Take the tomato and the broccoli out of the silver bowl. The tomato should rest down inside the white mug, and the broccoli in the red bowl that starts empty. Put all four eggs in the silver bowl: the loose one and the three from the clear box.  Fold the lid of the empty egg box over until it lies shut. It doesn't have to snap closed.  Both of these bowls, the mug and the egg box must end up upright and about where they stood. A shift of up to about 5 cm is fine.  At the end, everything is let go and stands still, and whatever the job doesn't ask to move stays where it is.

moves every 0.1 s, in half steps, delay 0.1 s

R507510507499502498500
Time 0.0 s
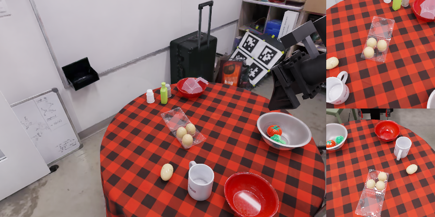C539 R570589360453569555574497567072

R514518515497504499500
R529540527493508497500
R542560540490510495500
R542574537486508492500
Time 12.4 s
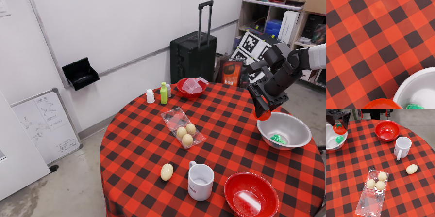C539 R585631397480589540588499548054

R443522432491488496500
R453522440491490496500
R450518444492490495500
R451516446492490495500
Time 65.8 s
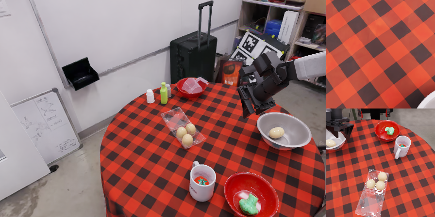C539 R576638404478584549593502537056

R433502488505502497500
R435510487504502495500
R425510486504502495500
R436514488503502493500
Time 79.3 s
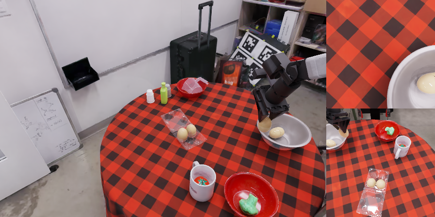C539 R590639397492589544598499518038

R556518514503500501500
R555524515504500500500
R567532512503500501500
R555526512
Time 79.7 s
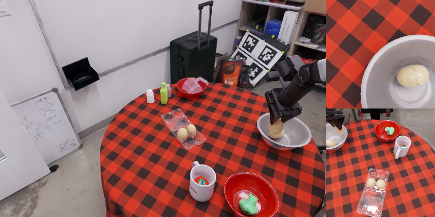C539 R601642396494590543599499515038

R557532516504502500500
R554540518504500500500
R552548515503500501500
R542564514
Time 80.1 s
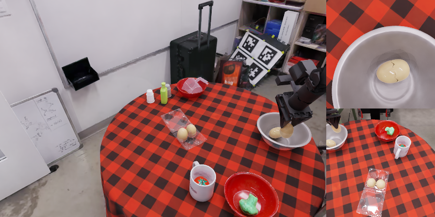C539 R611646396496590542599499512038

R530574514502500499500
R516584511
R509576506
R506568506
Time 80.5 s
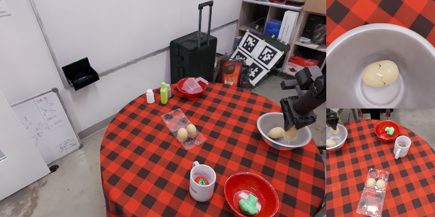C539 R616652396496590544599499510038

R506560510
R505558508
R505560504
R506556501
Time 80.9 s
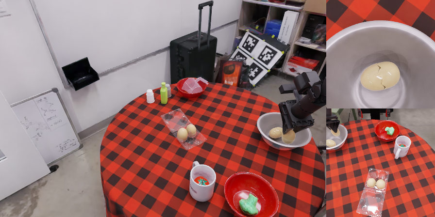C539 R616657397496589545599499511038

R506554501
R506550501
R506546498
R505544497494498499500
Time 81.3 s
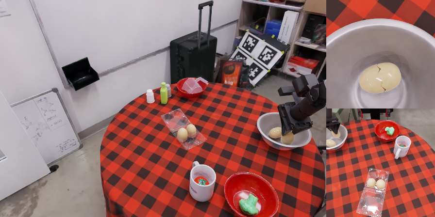C539 R616659398496589545599499511038

R507542496493498500520
R507540496493498500520
R505540497493498500515
R505538497494498499500
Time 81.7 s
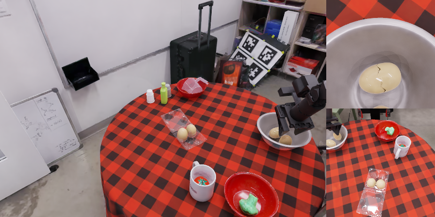C539 R616660398496589545599499511060

R502532496
R501516502
R500504507
R501498509
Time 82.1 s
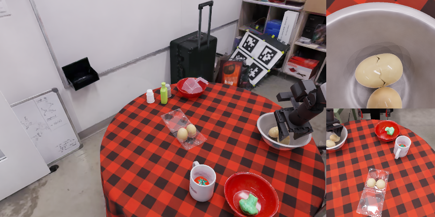C539 R616664396496591542599499512058

R502494506
R501490502
R500490500
R498490501
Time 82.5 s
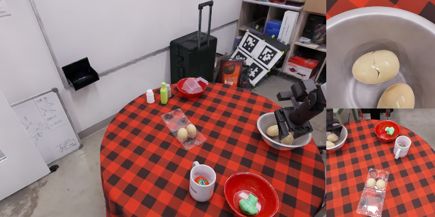C539 R617664397496590543599499512058

R498490501
R498490501
R498492501
R498490501
R498492501
R498492501
R498492501
R500492500
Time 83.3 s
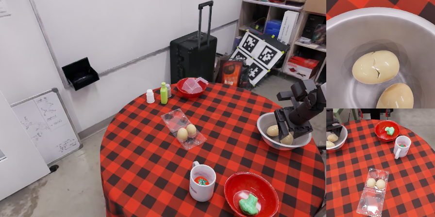C539 R617664397496590543599499512058

R499494498
R501494497
R499494498
R498494501
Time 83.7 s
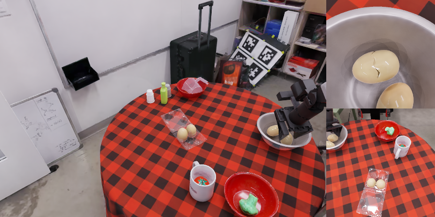C539 R617664397496590542599499512058

R499494503
R499494503
R500494504
R499494503
R499496503
hold
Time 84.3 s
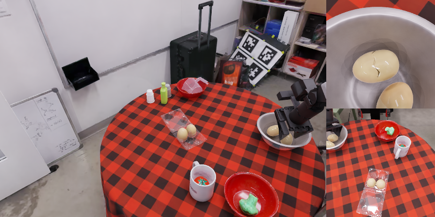C539 R617663397496590543599499512058

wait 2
R500490500
R500482500
R499454503500496500500
R498432504501492502500
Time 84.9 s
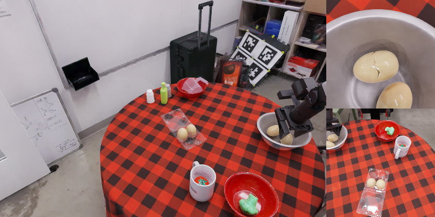C539 R617662397496590543599499512058

R481424507504480502500
R465428505507468503500
R441458500505458504500
R419484495504452502500
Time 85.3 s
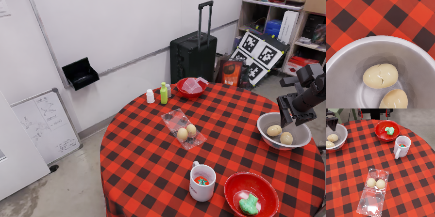C539 R615649401491587548598500519058

R422502493499458503500
R417506496502458503500
R418506505505458504500
R428510505507462503500
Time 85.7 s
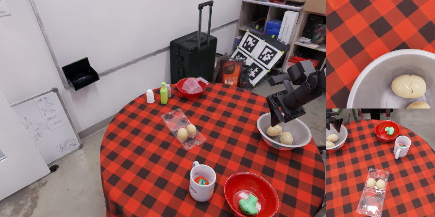C539 R603646400480586547592501538058

R418514509507460503500
R412518511508458505500
R421520514508462505500
R414526514508460505500
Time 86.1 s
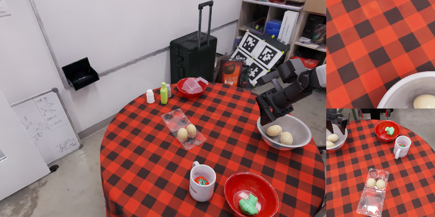C539 R592644401469583546584501554058

R411530513509458504500
R420532512508462502500
R415530511509460504500
R410528514509458504500
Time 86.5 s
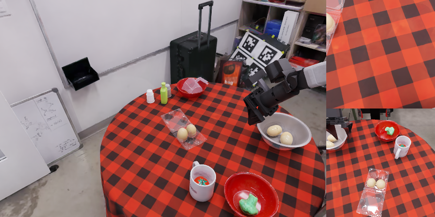C539 R580643402459580543573500569058

R421530514509462504500
R414530514509460504500
R411532509509458504500
R420534508507462503500
